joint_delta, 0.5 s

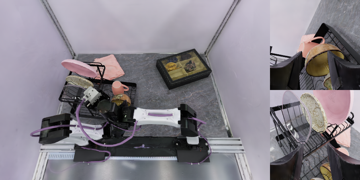R joints 82 111 96 7 39 -9, 184 237 310, 72 68 -11, 69 -69 23, 48. L joints -80 71 16 45 -56 49, 198 73 165, 91 -40 -10, -30 -47 -83, 49. Camera -161 11 969, 50 2 -87, 1 -100 -2

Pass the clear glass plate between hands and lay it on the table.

R508513524512501491499 L500500500499500500499
